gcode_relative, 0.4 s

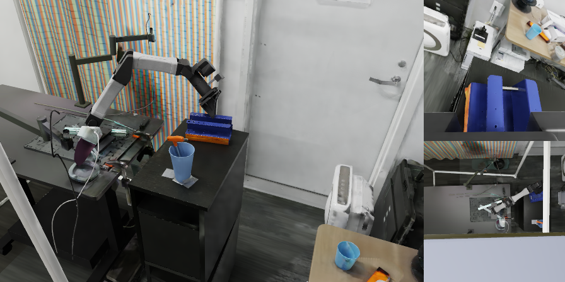R 504 212 80, 75 -13 -65, 18 -90 39, 22. Camera 982 -1000 872, -30 76 -58, 93 38 2

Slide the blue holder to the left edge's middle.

G91 G1 X0.3 Y1.3 Z0.0 A-0.7 B0.1 C-2.8 S0.3
